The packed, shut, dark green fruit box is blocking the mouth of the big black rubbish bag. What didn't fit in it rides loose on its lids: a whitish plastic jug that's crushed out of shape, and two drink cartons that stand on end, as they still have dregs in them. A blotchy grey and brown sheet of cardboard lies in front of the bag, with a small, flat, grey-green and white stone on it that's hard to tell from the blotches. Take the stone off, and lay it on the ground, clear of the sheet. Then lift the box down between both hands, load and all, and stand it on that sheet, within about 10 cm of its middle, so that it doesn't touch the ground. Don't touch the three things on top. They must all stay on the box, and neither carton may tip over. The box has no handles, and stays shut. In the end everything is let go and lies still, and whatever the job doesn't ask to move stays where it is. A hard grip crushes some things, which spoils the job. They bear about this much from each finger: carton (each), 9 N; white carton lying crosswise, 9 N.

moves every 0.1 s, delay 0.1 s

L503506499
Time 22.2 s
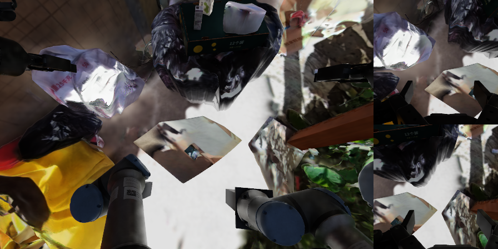C572 R591587307505588547600498493087 L409589321507589546600497491087

L506512498499498500500
L515529495498496499500
L521540493497494499500
L530558490496492499500
L534564489495491499500
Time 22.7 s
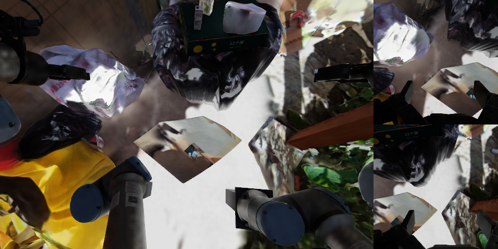C572 R591587307505588547600498493087 L414598320506590544600496496087

L538571487494490498500
L537571487494490498500
L537572487494489498500
L537573488495489499500
L538572488495490498500
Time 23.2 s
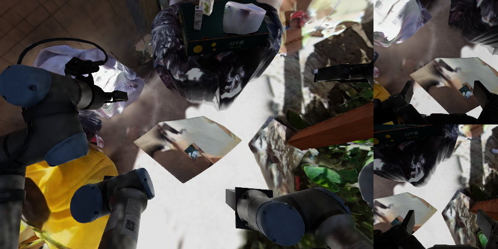C572 R591587307505588547600498493087 L431632314501593536599494513087

L538572487495490498500
L538572487494490498500
L538572487494490499500
L537572487494490499500
L537572487494490498500
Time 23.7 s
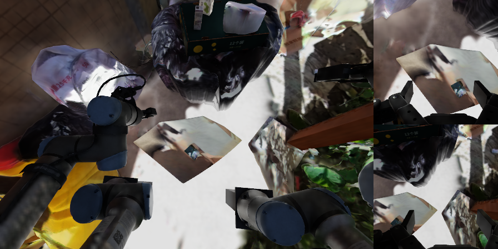C572 R591587307505588547600498493087 L447661309499596529596493528087

L537573486494489498500
L538573487494490498500
L537573486494490499500
L537572487494490499500
L537571487495490499500
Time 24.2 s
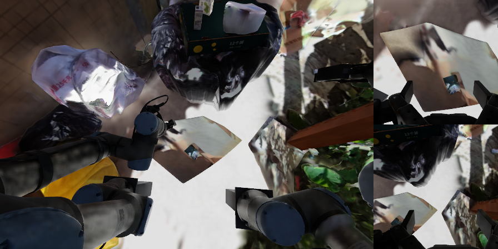C572 R591587307505588547600498493087 L465696303498598519589493545087

L538572488495489498500
L538572487495490498500
L538573487494489498500
L538572486494490498500
L537572487494490498500
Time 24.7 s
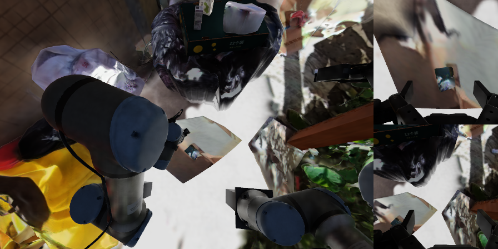C572 R591587307505588547600498493087 L482729298498599511580495559087

L537571487494490498500
L537571487495490499500
L534564488495491499500
L529556489496492499500
L519538493497495499500
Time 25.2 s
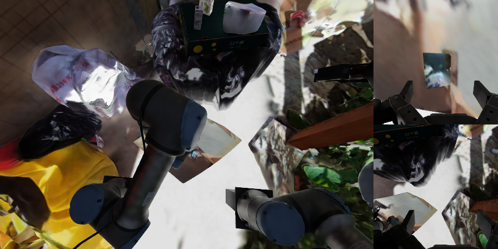C572 R591587307505588547600498493087 L499759293499600502570499571087

L513526494498496499500
L506511497
L503505498
hold
hold
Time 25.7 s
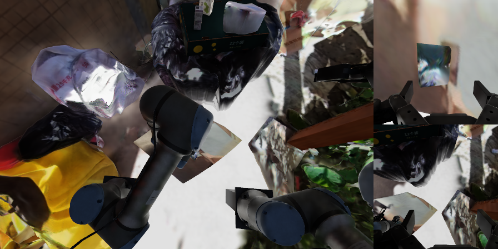C572 R591587307505588547600498493087 L503768291500600500567500574087

L499503499
L499506499
L496514498
L495519498
L492529496500501500500
L492533496
L493537497
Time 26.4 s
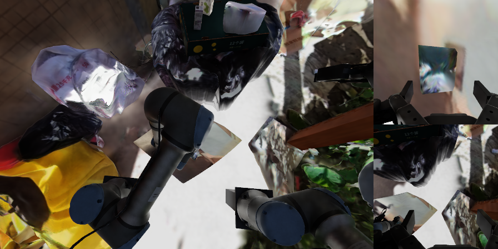C572 R591587307505588547600498493087 L502774290500600500567500574087

L495536499
L498532500
L499527500
L500518501
L500513501
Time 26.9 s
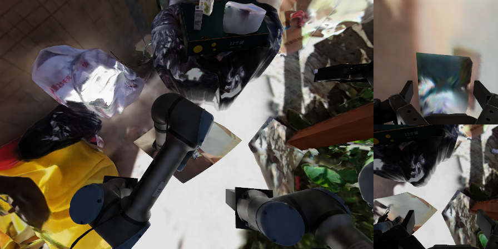C572 R591587307505588547600498493087 L500790289500600500568500574087

L500504501500500500460
L499499500500500500460
L499497500500500500460
L500498501500500500470
L501499502500500500470
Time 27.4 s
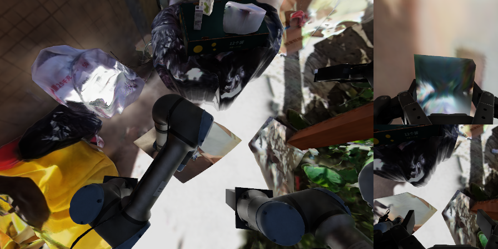C572 R591587307505588547600498493087 L499792288500600500568500574073

L501499502500500500470
L500499502
L501499502
L501499502
hold
hold
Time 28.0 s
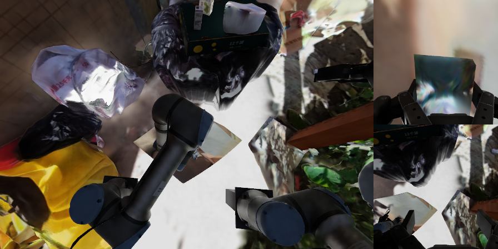C572 R591587307505588547600498493087 L500792289500600500568500574073

hold
L500493500
L500486500
L494471502500498500490
L489462505500496500490
L472463514500490500490
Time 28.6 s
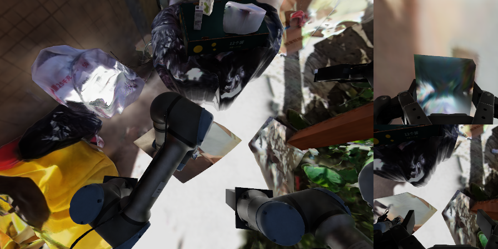C572 R591587307505588547600498493087 L499785289500600500567500574073

L460473520500486500490
L442488529500480500490
L434495534500477500490
L427500538500475500490
L425500536500474500490
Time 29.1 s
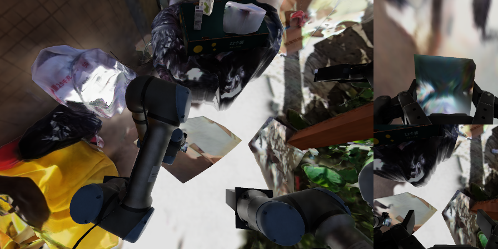C572 R591587307505588547600498493087 L480776299501600500549500587073

L426500535500475500490
L426500535500474500490
L427500535499475500490
L427500536499474500490
L427499538500475500490
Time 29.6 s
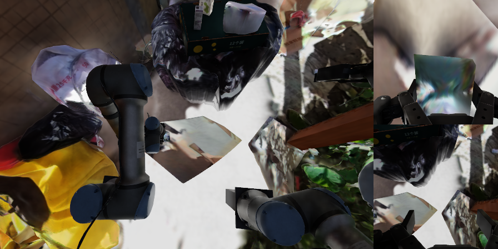C572 R591587307505588547600498493087 L444776317500600500507500600073

L426500538500474500490
L426499537500475500490
L427499537500474500490
L430502535500476500490
L433507534500477500490
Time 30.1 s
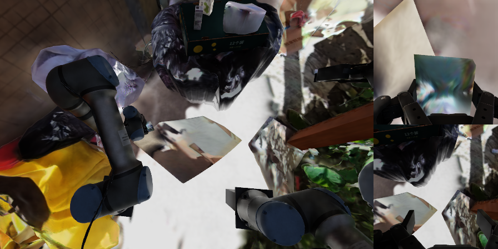C572 R591587307505588547600498493087 L414776332500600500471500596073

L449521526500482500490
L462534519500486500490
L482543507499493500490
L490542503499497500490
L499531498
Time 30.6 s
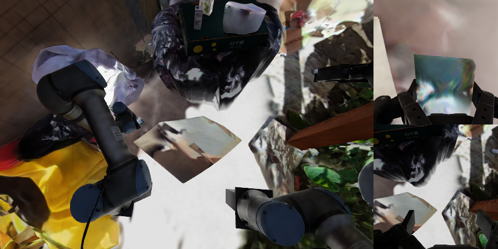C572 R591587307505588547600498493087 L392787343500600500447500585073

L499521499
L500511499500500500515
L500510499500500500515
L500506498500500500515
L500504498500500500510
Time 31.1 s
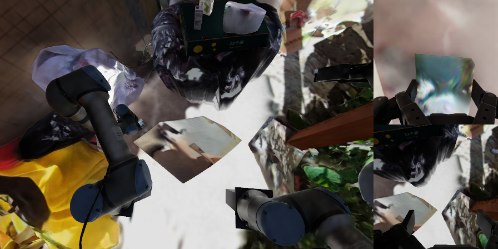C572 R591587307505588547600498493087 L391795344500600500447500585082

L500502498
L501502498
L501501498
L501501498
L501501498
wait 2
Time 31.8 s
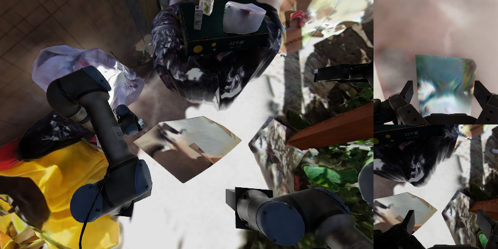C572 R591587307505588547600498493087 L391795343500600500447500585087

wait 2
R501501503500501501500 L500493500
R501503507 L500486500
R502505513500503503500 L499465501
R503507517499503504500 L499451502
R505511525499505506493 L503431499501502500500
R506512531499506507493 L507423497502503500500
R507515539499508509487 L511416494502505500491
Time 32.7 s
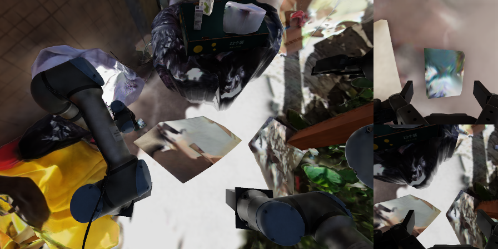C572 R593590315502589546599504488084 L392776342500600500448500585087

R508517543498509511494 L513416494503506501491
R508519548498510512489 L514416492503507501486
R509519548499510511494 L514417492503507501494
R509519548499510511489 L513417492502507500489
R509519548499509511494 L514417493503507500494
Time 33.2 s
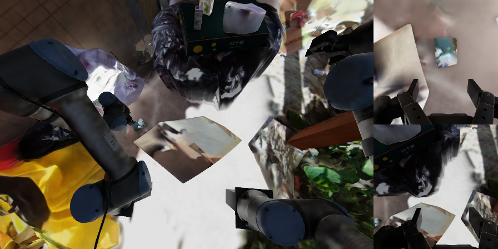C572 R596598334494589544595520474069 L398739338500600504456497590073

R508518549498510512489 L514416493503507500489
R508519549498510511494 L515417493503506500494
R509519548498510512489 L516416495503507500489
R509519548499509511494 L517417497503507500494
R509519548499510512489 L520418503503507500489
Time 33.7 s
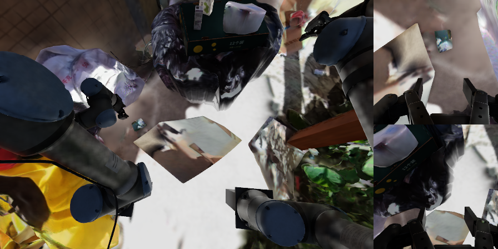C572 R599606356484589543585535460055 L404702335501600508465493593059

R509519549498510511494 L522419508503506499494
R509520548498510512489 L527421518504507498488
R509519548498509511494 L529424523504507497493
R509520548499510511489 L534429533504507497486
R509519549499510511494 L536434538503506496492
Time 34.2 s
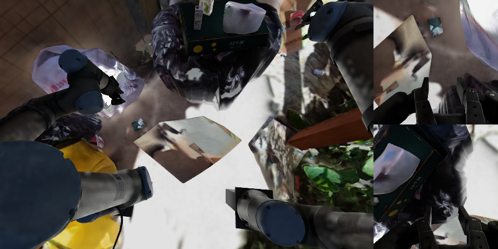C572 R602614375476586544572547448041 L414670340504599512474489596044

R509520549499510512488 L540442548503505495487
R509519548498510512494 L541449553503505494493
R510520548498510512489 L543459560503504494488
R509519548498510511494 L543465563503504494493
R509520549498509511489 L543474567502504493488
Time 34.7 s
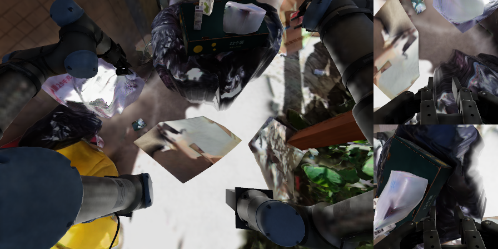C572 R606622397468583546553556437029 L431645361512598516481486597030

R509519549498509511494 L543478569502504493494
R510520548498510512489 L543485571502503493490
R510520548499510512494 L543487572502502493495
R509520548499510511489 L542490572502502493491
R509520548499509511494 L542490572501503493495
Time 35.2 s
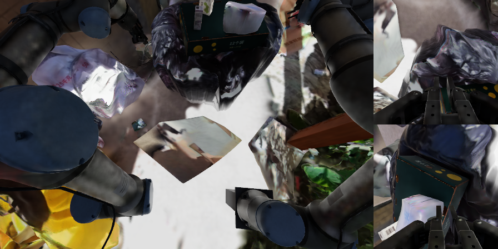C572 R610632421460577550531563428012 L451635396525595519484484597013

R508518543498509510491 L543491572502503493491
R508517538498508509500 L543491572502503493495
R506513529499506507494 L538492564502502493492
R505511523499505506500 L534493556501502494500
R503508515499503504500 L523496537500501496495
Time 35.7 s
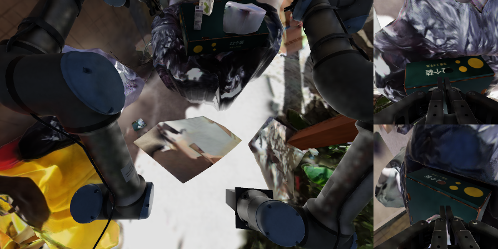C572 R613638438456572553514564424003 L467631425534592521486483598004

R502506512499503503500 L517497525
R501505506 L508499510
R501503503 L505499505
hold
hold
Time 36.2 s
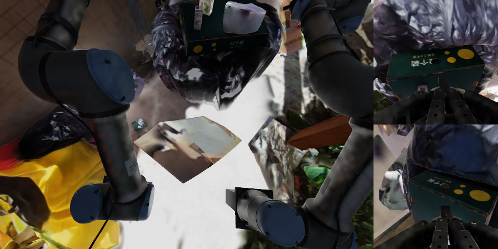C572 R614640442455571554508564424001 L474630437538590521486483598000

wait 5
R499502504 L501503500
R497505507 L502507501
R493514517500499501498 L506517502501499501500
R489521523500498502498 L509525503
R485529533500498503498 L513535504500498502500
R483532537500498503498 L515540505499498503500
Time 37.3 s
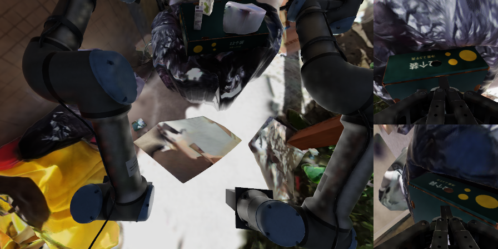C572 R612644447454570554508564424001 L476635437537590522486482597000

R481537536 L515542505499498503500
R481538531499498502498 L514540504
R481537518 L511535503
R482535510 L510532502
R486526501 L507522501
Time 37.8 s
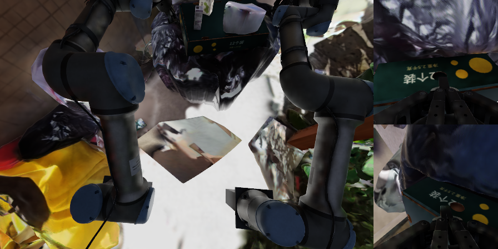C572 R604661462450569553508564424001 L482653439534592522484483597000

R491519500 L505516500
R494509499 L504508500
R494504499 L504504501
R494501499 L504501501
R494498499 L504500501
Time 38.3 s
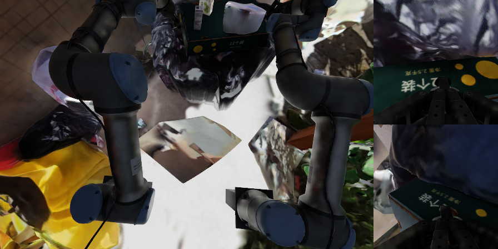C572 R600668462450569552508564424001 L485658440534592522484483597000

R495496499 L503501500
R496496499 L503501501
R496496500 L502500501
R495496500 L502500501
R495495499 L501499499
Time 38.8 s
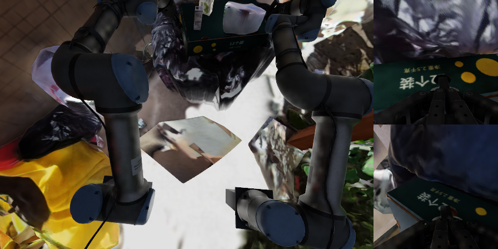C572 R599668461450569553508564423001 L486659440534592522484483597000

R496493498 L500498498
R496488496501499499498 L500496495
R496483495501499498498 L500492494501500498500
R496475492501499497498 L500488491501500497500
R496471490500500497498 L500485490501500496500
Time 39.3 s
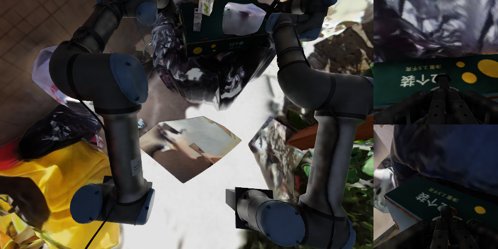C572 R599665460451569553509564424001 L486658439534592521484483597000

R496469488500500496498 L500484489501500496500
R496469488501500496498 L500484489501500496500
R495473490501499497498 L500486490501500496500
R495477492501499498498 L500487492501500497500
R496484495 L500491495
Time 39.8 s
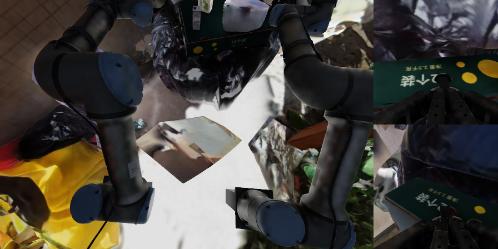C572 R599654455455572553512564424001 L486653434539590522483483597000

R496489496 L500492497
R496493498 L501495498
R496495499 L501495499
R496496499 L501497500
R496496499 L501496500
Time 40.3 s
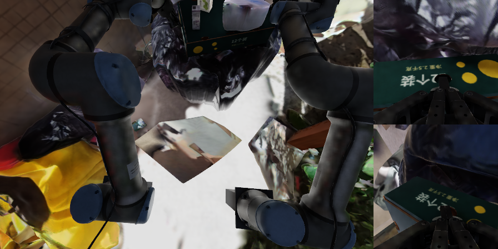C572 R599650454456572553513564424001 L485652432540589522483483597000

R497496499 L501496500
R496496500 L501497500
R496496500 L501497500
R496496500 L501497500
R496496500 L501497500
R496496500 L501497500
R496496500 L501497500
R496496500 L501497500
R496496500 L501497500
R496494499500499499498 L502494499
R495492497 L503492498500500499500
R496485493498500499498 L503486493498500498500
R497481490497500500498 L504481490497500498500
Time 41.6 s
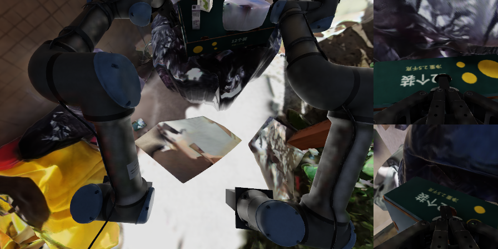C572 R599649453456573553513563424001 L485651432540589522483484597000

R498477482496500500498 L505476481497501498500
R500478475496499500498 L506475476497501499500
R502482464497499499498 L509481463
R504487458 L510487458498500499500
R502493449 L507494449
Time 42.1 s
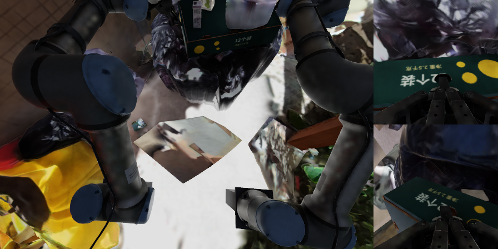C572 R601642443457576549514559420001 L487643422541590517483489598000

R499494445 L505494448
R493496441500499502498 L498496446501502498500
R489495441500499504498 L494496447501503497500
R483496441499498506498 L487497449502504495500
R480496442499498506498 L484497451502503495500
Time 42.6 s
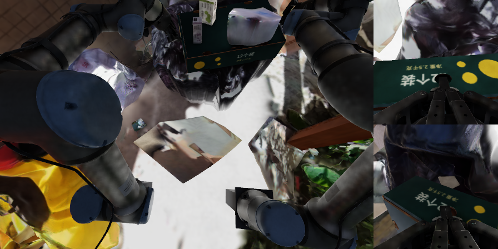C572 R601642421456576548513559420001 L487643401543589516484490598000

R475497442499498506498 L479497454502503494500
R473497443500498506498 L477496455501503494500
R470497443500499506498 L474497457501504494500
R469497445500499506498 L472497458501504495500
R468497444500499506498 L471498458501504495500
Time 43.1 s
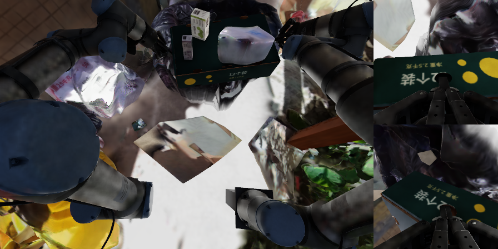C572 R590642392448572546509558419001 L476643378551585515488490599000

R468497445500498506498 L471498458501504494500
R468498444500498506498 L472499458501504494500
R469499445500499506498 L472500458501504495500
R469503444500499506498 L472503458501504495500
R469505444500499506498 L471505458501504495500
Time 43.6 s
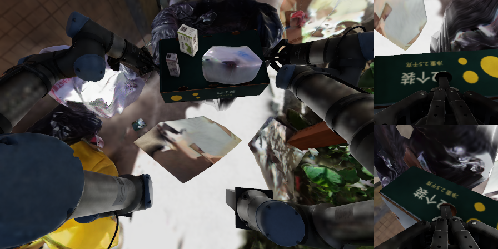C572 R578642367441567545505559419001 L463643359558580512494490599000

R469509445500499505498 L472509459501504494500
R469512446500499505498 L472512459500504495500
R470517448500499505498 L474518461500504495500
R471520449500499506498 L474521461500503495500
R473526451500499505498 L476527463501503495500
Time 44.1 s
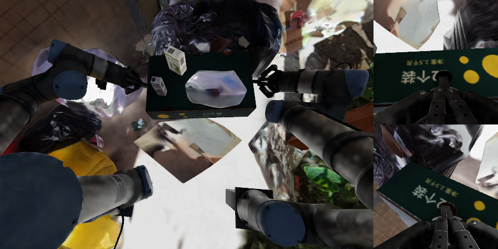C572 R566647346436563544501559419001 L452648342564576508499490599000

R474530453501499505498 L477530465500503496500
R477537458500499504498 L480537469500503496500
R478541461500499505498 L481541471500503497500
R481546467500499504498 L484546475500502497500
R483548470500499503498 L485548478500502497500
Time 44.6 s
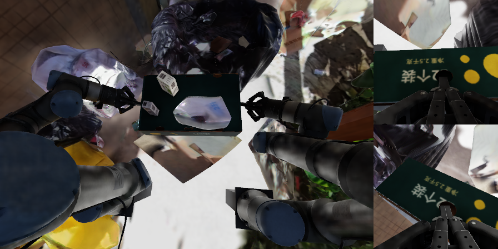C572 R555663324431557544497559419001 L441665326570572505503489599000

R486551476 L489551482
R488553479499499502498 L491553484
R491555484 L493554488500501499500
R492556486 L495556490
R494556491 L497556493
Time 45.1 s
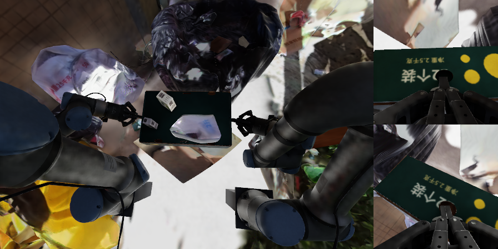C572 R550687315429555543496559419001 L436688318571570504505489599000

R496557494500500501498 L498556495
R497556497 L500556497
R498556498 L501557498
R499556499 L501557498
R499556499 L501556498
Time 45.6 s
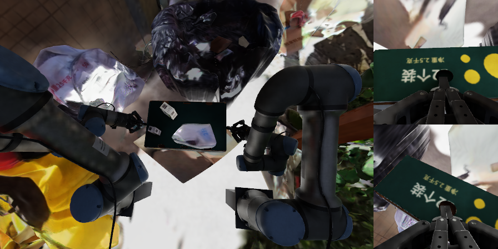C572 R549712313428554544495559419001 L435714317571570504506489599000

R499556499 L501556499
R499556499 L501556499
R499556499 L501557499
R499556499 L502556499
R499555499 L502555499
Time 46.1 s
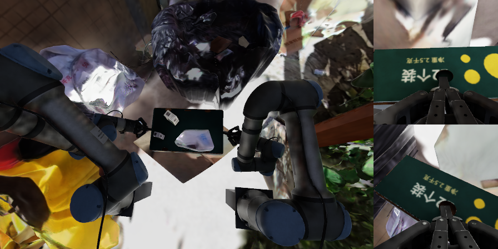C572 R549738313428554544495559419001 L435739317572570504505489599000

R499554499 L502554499
R499548499 L502549499
R499543500 L502543499
R499533500 L501533499
R498528500 L501527499
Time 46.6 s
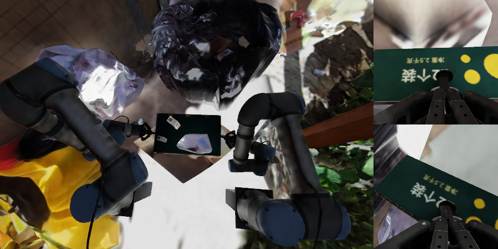C572 R549760313428554544495559419001 L435761317571570504505489599000

R499517499 L502517499
R499513499 L502511499
R499504499 L502504499
R498502499 L501502499
hold
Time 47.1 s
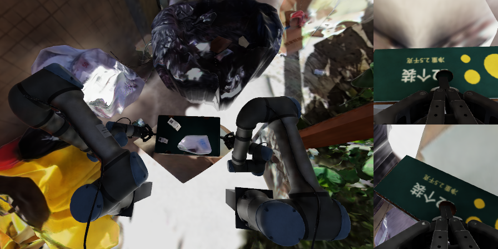C572 R549767313428554544495559419001 L435768317572570504505489599000

hold
L502499499
L502499499
L502499499
L502499499
L502499499
L502499499
L502499499
L502499499
L502499499
R499504500498499500498 L502501499498500499500
R499508500497499500498 L502504499496500499500
R498512500495499501498 L502507498495500499500
R498512500495500501498 L502508498495500500500
R499512499495500501498 L502506498496500500500
